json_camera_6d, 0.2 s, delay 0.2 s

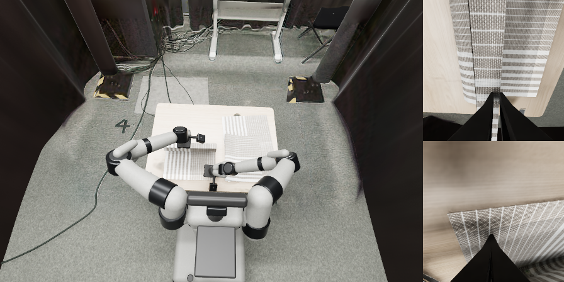R -13 181 1359, -26 20 94, -96 -9 -25, 0. L -144 28 1271, -3 47 88, 0 89 -47, 8. Camera 1299, 2 -47 -88
{"right": {"position": [-0.013, 0.181, 1.359], "rotation": [-0.032, 0.975, -0.220, -0.964, -0.088, -0.250], "gripper": 0.000}, "left": {"position": [-0.144, 0.028, 1.271], "rotation": [1.000, 0.016, 0.021, -0.004, 0.885, -0.466], "gripper": 0.008}}

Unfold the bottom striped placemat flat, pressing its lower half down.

{"right": {"position": [-0.011, 0.185, 1.362], "rotation": [-0.033, 0.972, -0.232, -0.965, -0.091, -0.247], "gripper": 0.000}, "left": {"position": [-0.141, 0.001, 1.275], "rotation": [1.000, 0.018, 0.007, -0.013, 0.885, -0.466], "gripper": 0.000}}
